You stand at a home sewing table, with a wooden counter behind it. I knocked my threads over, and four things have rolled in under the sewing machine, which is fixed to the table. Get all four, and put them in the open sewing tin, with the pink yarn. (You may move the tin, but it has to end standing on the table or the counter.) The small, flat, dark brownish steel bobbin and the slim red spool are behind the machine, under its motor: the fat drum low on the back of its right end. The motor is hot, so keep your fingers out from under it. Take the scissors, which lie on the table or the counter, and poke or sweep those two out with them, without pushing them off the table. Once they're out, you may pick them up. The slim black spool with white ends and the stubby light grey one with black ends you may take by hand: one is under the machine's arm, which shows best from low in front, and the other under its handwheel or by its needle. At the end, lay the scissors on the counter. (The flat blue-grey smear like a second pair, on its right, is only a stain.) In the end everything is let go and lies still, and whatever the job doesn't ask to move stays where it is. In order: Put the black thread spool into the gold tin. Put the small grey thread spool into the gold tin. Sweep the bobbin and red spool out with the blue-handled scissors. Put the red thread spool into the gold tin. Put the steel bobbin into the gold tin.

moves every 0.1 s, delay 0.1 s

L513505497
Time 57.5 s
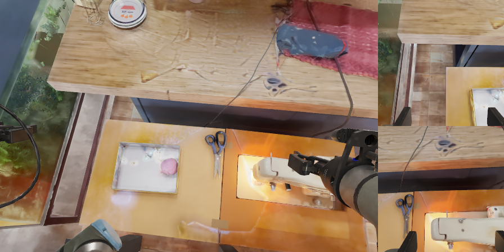C569 R570641283506587549599501487088 L388640305505587549599500490087

L525511493
L546519488501502500492
L556524485501502500492
L567527482501503499486
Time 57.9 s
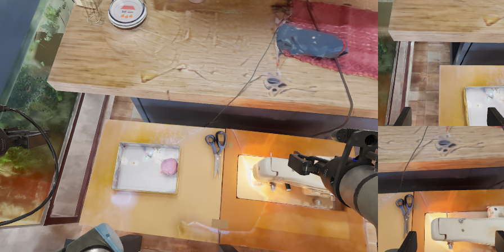C569 R570641283506587549599501487088 L398645303506587549599500489083

L568528481501502499494
L569528481501502499488
L568529481501502500494
L568529482501502500489
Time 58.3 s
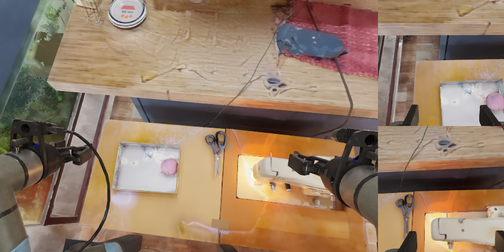C569 R570641283506587549599501487088 L426656295508586550599499486067

L569530482501502500495
L569529482500502499492
L569529482
L569530482500501499494
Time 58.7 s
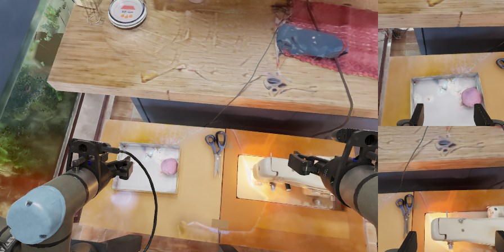C569 R570641283506587549599501487088 L451666288510586550599498483059

L569530482
L569530482
L569530483
L570529484500501500500
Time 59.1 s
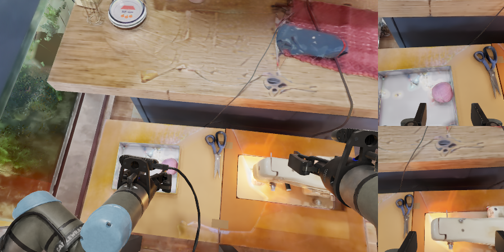C569 R570641283506587549599501487088 L476678281511586551599498483055

L570529484
L570528484
L569528484
L569528484
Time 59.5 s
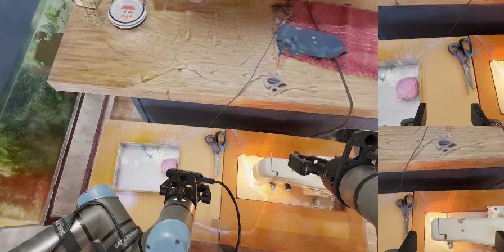C569 R570641283506587549599501487088 L498687276511586550598498482055

L570529484
L570529484500501499500
L570529483
L569529483
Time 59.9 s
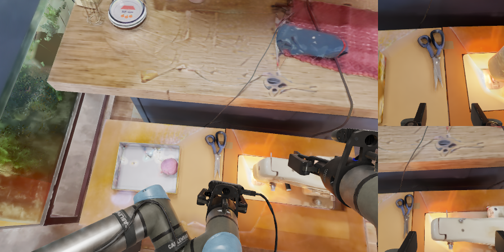C569 R570641283506587549599501487088 L527699269512586550598497481055

L569529483
L569530485
L570531485
L569533489499501499500
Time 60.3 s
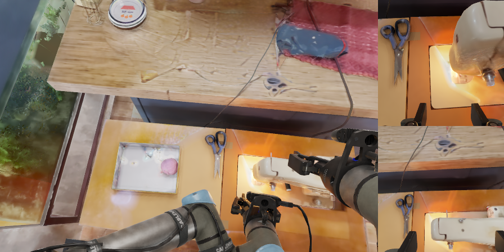C569 R570641283506587549599501487088 L549708264512586550598497481055

L568535491499502499500
L565537498499504499500
L563538501500505500500
L551537508500506499500
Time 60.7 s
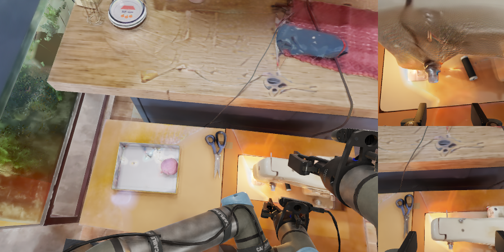C569 R570641283506587549599501487088 L576722262515586549597496478055

L543535512501505499500
L526530518504504498500
L516526521508502498500
L504516514507501498500
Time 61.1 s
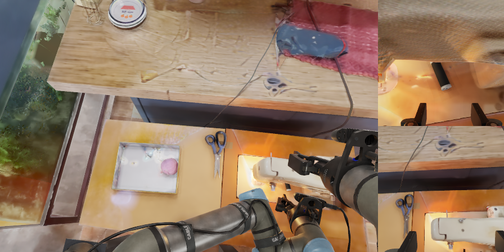C569 R570641283506587549599501487088 L588733267520583552596495472055

L501509506503500500500
hold
hold
hold
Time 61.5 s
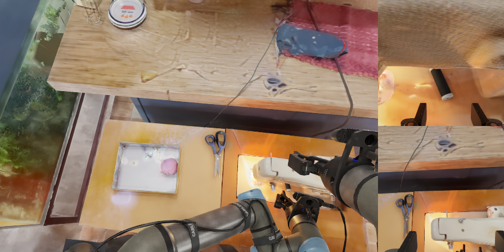C569 R570641283506587549599501487088 L588735269520582554596495472055

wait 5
L502506507504501499500
L504512514507501498500
L504517518509501498500
L503517517509500498500
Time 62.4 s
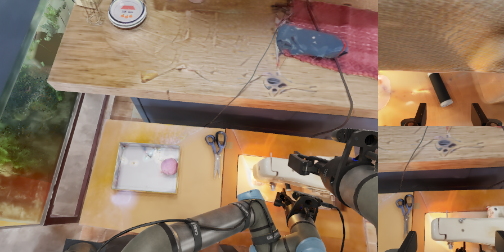C569 R570641283506587549599501487088 L590738273522577559596495471055

L502516516508501498500
L502515516508501498500
L501510510505501499500
L499505505
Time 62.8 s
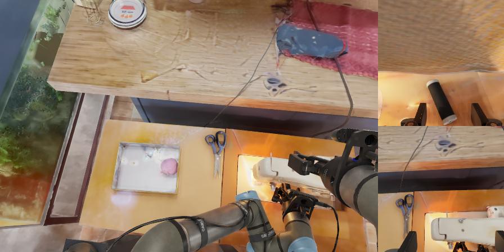C569 R570641283506587549599501487088 L591744278525571566595496469055

L499499501500499500460
L499499501500500500460
L500499501500500500460
L500499501500500500463
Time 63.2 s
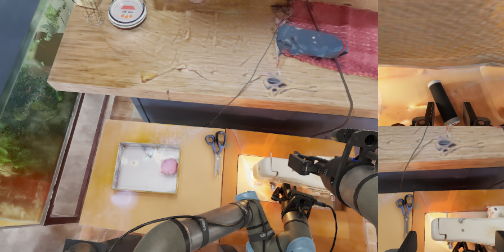C569 R570641283506587549599501487088 L591744278525570566595496469020

L499499501500499500480
L500499501500500500480
L500498500500500500480
hold
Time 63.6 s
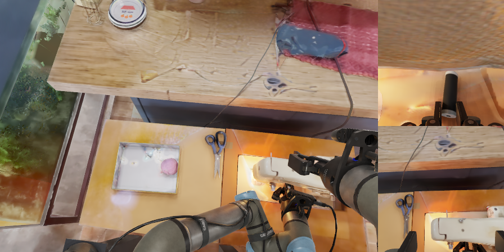C569 R570641283506587549599501487088 L590744278524571567595496470020

hold
hold
hold
L499492493497500501490
L498484486493500502490
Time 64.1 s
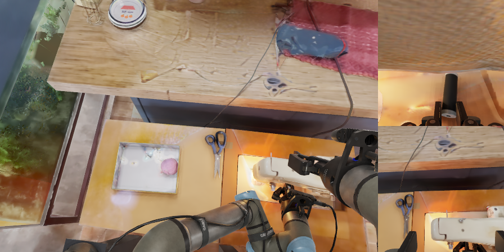C569 R570641283506587549599501487088 L590743278524571566595496470020

L495475475487499503490
L493473470484499504490
L483477472487498503490
L476483477491498503490
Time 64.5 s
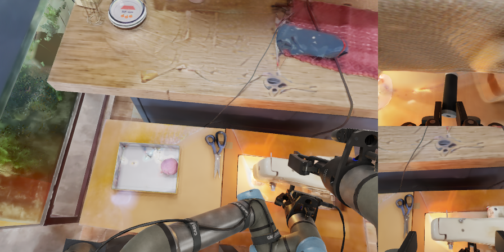C569 R570641283506587549599501487088 L588734268520582553596495472020

L457491484496497502490
L445494486498497502490
L432494493501497500490
L429492498502497500490
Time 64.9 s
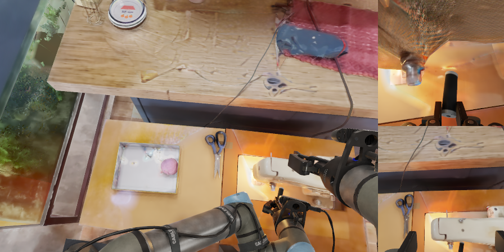C569 R570641283506587549599501487088 L569731263516584551597496475020

L427489504503497500490
L427487508503497501490
L429484514504497500490
L429483518505497500490
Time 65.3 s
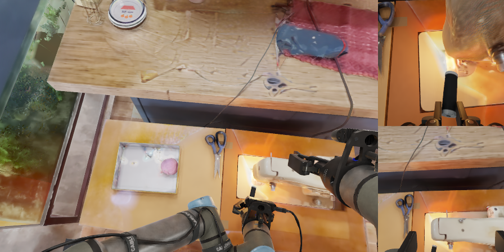C569 R570641283506587549599501487088 L543726266514582555598497479020

L431482522506498499490
L431481524507498500490
L432482525506499499490
L432484525506499500490
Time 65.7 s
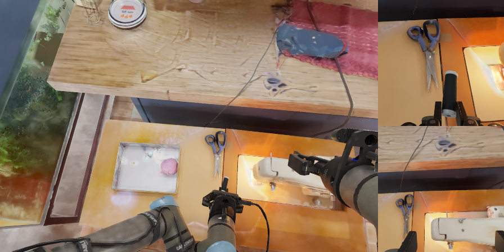C569 R570641283506587549599501487088 L518719274514577562598498481020

L431490525505499499490
L431494526505499500490
L430501526504500500490
L431505527504502500490
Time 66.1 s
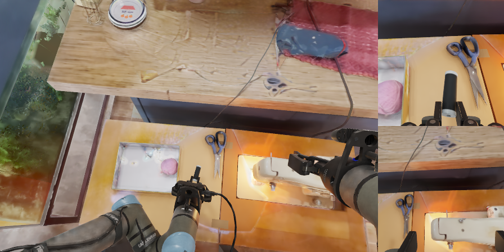C569 R570641283506587549599501487088 L493716284514573567598498482020

L432513526503502500490
L433517527502503500490
L435523526501503501490
L435526527500503501490
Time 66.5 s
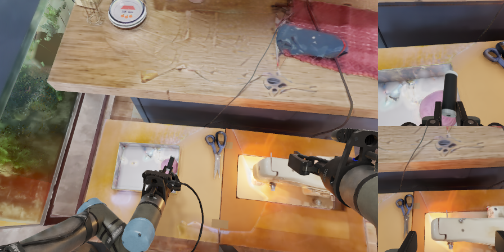C569 R570641283506587549599501487088 L468721294516570569598499478020

L439529525500503501490
L442528524500503501490
L458532516
L473535510499502500490
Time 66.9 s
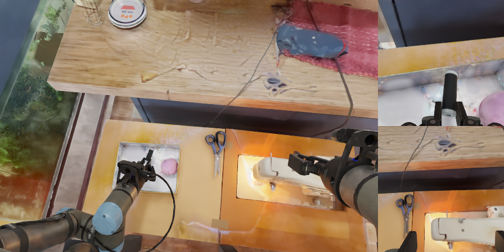C569 R570641283506587549599501487088 L447731303518570569597500475020

L489536503
L495533501
L500521499
L500510499
